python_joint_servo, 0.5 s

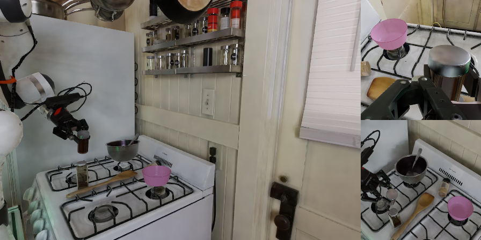R joints 44 6 20 -132 -42 89 -23, 311 236 228, 35 -78 -52, -93 -33 -13, 42. Camera 77 -646 463, 64 75 -18, 76 -64 2
arm.servo_j([0.771, 0.097, 0.351, -2.296, -0.733, 1.560, -0.402])
arm.gripper.move(0.042)

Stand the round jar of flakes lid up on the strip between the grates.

arm.servo_j([0.967, 0.219, 0.517, -2.536, -0.907, 1.473, -0.276])
arm.gripper.move(0.002)
